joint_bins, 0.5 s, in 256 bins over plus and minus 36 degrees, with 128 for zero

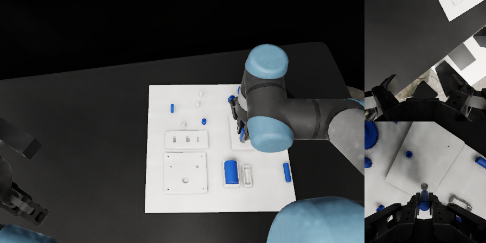R joints -193 -78 121 -132 -90 58, 493 -222 80, -1 0 -100, -94 -34 1, 15. L joints -204 -117 116 -90 -91 18, 330 249 317, 0 -2 -100, -66 -75 1, 85. Camera 116 16 900, 47 -9 -88, -20 -98 0

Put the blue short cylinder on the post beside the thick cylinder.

164 126 139 119 128 112 1 128 128 128 128 128 128 255
